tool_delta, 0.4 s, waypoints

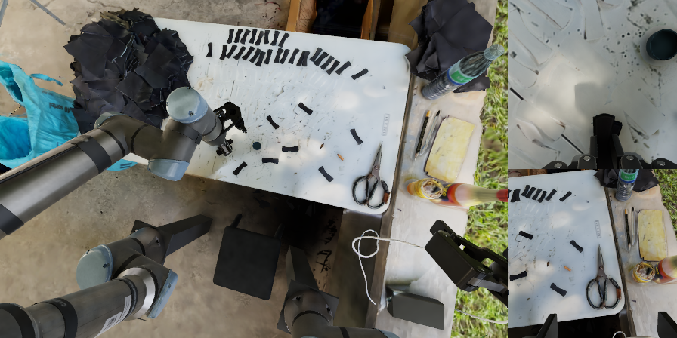R 257 320 -63, 15 89 43, 95 0 -32, 88. L -195 683 164, -1 100 -4, 54 -2 -84, 16. Camera 724, -13 99 10, 99 13 0

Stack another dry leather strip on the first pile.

L484507513499499518491
